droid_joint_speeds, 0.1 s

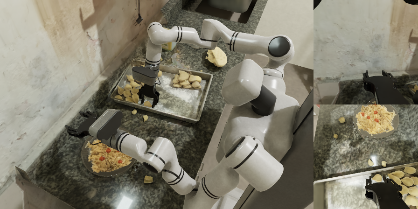R joints 76 93 -106 -48 -108 -94 129, 423 -72 30, 1 21 -98, 100 -3 0, 49. L joints -23 -123 66 122 158 67 -174, 529 236 203, 96 -12 -25, -12 -99 1, 62. Camera 67 580 895, 28 -58 -76, -90 -44 0

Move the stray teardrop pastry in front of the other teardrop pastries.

[-0.01, 0.04, -0.01, 0.01, -0.03, 0.06, 0.01, 0.22, 0.00, 0.00, 0.00, 0.00, 0.00, 0.00, 0.00, 0.00]
